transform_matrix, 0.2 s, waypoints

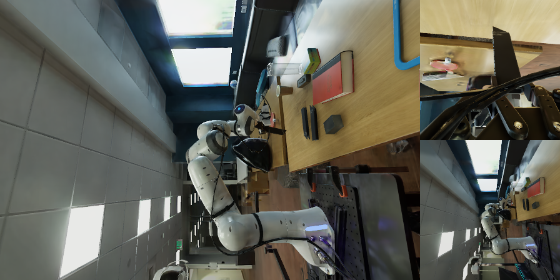R 516 559 188, -15 78 -60, -98 -20 -1, 43. Camera 193 -828 516, 18 98 4, 0 4 -100
matrix: 0.130 -0.980 -0.152 0.516 -0.591 -0.200 0.782 0.559 -0.796 -0.011 -0.605 0.188; gripper: 0.043

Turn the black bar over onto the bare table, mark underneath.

matrix: 0.126 -0.980 -0.155 0.515 -0.624 -0.200 0.755 0.530 -0.771 0.002 -0.637 0.151; gripper: 0.003
